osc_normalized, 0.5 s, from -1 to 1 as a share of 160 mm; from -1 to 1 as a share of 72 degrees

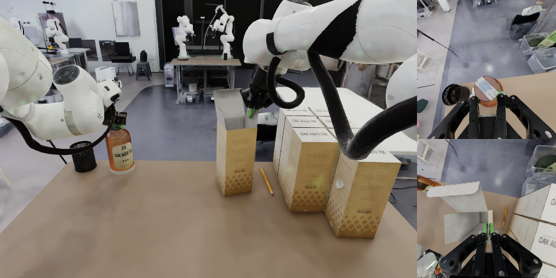R 667 -117 279, 29 23 -93, 31 -94 -13, 3. L 744 377 192, 71 -1 -71, 0 -100 1, 34. Camera -159 -14 580, 90 4 -43, 5 -100 0

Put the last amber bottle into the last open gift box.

[-0.108, 0.326, 0.095, 0.000, 0.000, 0.000, 1.00, -0.004, 0.001, 0.469, 0.001, 0.002, -0.006, 0.99]
